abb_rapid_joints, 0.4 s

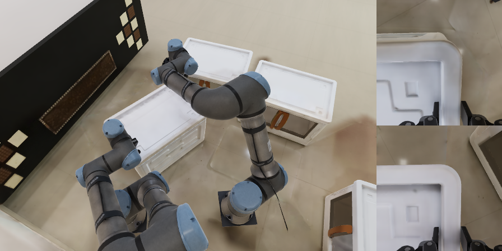R joints -60 -126 -74 -70 90 -6, 687 -9 310, 0 -1 -100, 58 -81 0, 30. L joints -60 -53 -150 -58 91 -185, 276 265 307, 13 9 -99, -58 82 0, 30. Camera -192 -31 1280, 53 -2 -85, -6 -100 -2
T_ROB_R: MoveAbsJ [-59.7,-126.1,-74.0,-70.3,89.9,-5.6], vmax, fine, tool0;
T_ROB_R: g_MoveTo 29.9;
T_ROB_L: MoveAbsJ [-59.7,-52.8,-150.3,-58.1,90.7,-185.2], vmax, fine, tool0;
T_ROB_L: g_MoveTo 29.9;

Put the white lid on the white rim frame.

T_ROB_R: MoveAbsJ [-59.8,-126.3,-74.7,-69.7,89.9,-5.4], vmax, fine, tool0;
T_ROB_R: g_MoveTo 0.0;
T_ROB_L: MoveAbsJ [-59.7,-53.7,-150.9,-56.8,90.8,-185.2], vmax, fine, tool0;
T_ROB_L: g_MoveTo 0.5;
